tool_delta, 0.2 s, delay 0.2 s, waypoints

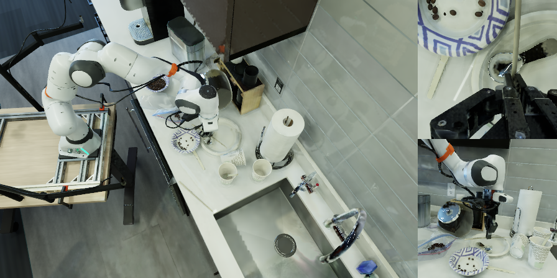R -3 1218 651, 1 100 -2, 60 1 80, 8. Camera 1307, 0 89 46, 100 0 0

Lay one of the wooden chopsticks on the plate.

R474572522499502494492
